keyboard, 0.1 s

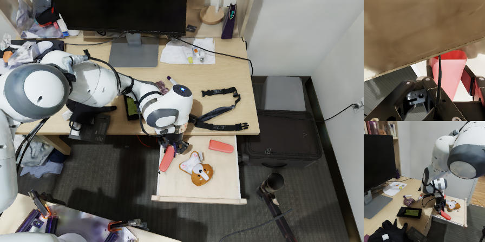R -48 977 338, -15 94 -31, 91 0 -41, 41. Camera 928, 0 89 45, 100 0 0

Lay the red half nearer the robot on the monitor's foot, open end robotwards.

> r2 x39
